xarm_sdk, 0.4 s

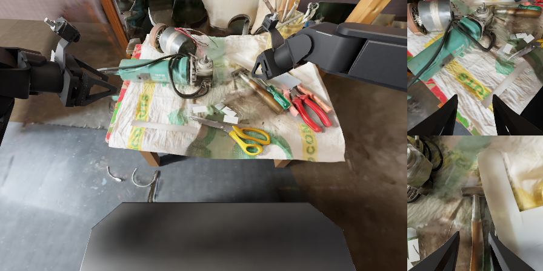R 645 -133 66, 43 37 -82, 53 -84 -10, 37. L 527 250 133, 48 -59 -65, -77 -64 1, 43. Base. Camera 219 26 431, 50 1 -87, 0 -100 -1
right.set_servo_cartesian([644.5, -133.4, 66.2, -173.2, -34.0, 28.3])
right.set_gripper_position(313)
left.set_servo_cartesian([526.5, 249.8, 133.4, 179.4, -49.6, -49.7])
left.set_gripper_position(368)
base.move(0.0, 0.0, 0.0)

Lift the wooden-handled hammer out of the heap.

right.set_servo_cartesian([651.1, -141.8, 48.4, -172.8, -34.1, 27.3])
right.set_gripper_position(269)
left.set_servo_cartesian([526.6, 249.8, 133.4, 179.4, -49.6, -49.7])
left.set_gripper_position(371)
